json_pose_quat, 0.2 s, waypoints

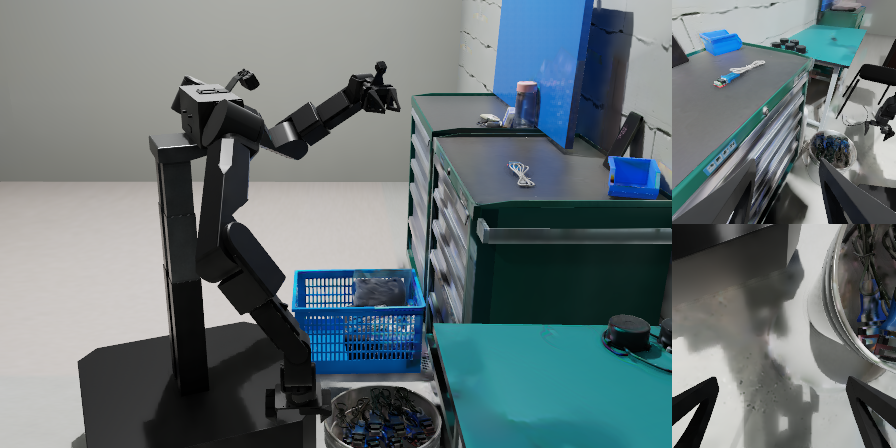R 158 -520 -459, 11 33 -94, 95 -31 0, 99. L 639 18 123, 11 -94 -31, -99 -12 0, 48. Base. Camera -270 -1806 509, 35 87 -34, 93 -37 0
{"right": {"position": [0.158, -0.520, -0.459], "rotation": [0.103, -0.798, -0.577, -0.142], "gripper": 0.099}, "left": {"position": [0.639, 0.018, 0.123], "rotation": [0.390, 0.604, -0.538, 0.439], "gripper": 0.048}, "base": [0.000, 0.000, 0.000]}

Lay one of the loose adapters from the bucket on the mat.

{"base": [0.009, -0.004, 0.012]}
